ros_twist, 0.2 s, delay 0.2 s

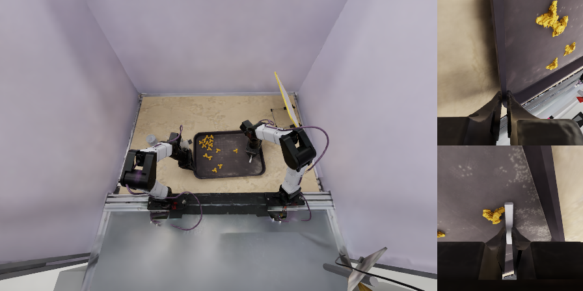R 255 -166 18, 5 -17 -98, -39 -91 13, 8. L 187 176 23, 1 -52 -85, 3 -85 52, 8. Camera -153 43 962, 45 -1 -89, -3 -100 0

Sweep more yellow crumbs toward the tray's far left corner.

right_twist: {linear: {x: 0.054, y: 0.126, z: -0.004}, angular: {x: 0.07, y: -0.03, z: 0.01}}
right_gripper: {position: 0.000}
left_twist: {linear: {x: 0.000, y: 0.000, z: 0.000}, angular: {x: 0.00, y: 0.00, z: 0.00}}
left_gripper: {position: 0.000}
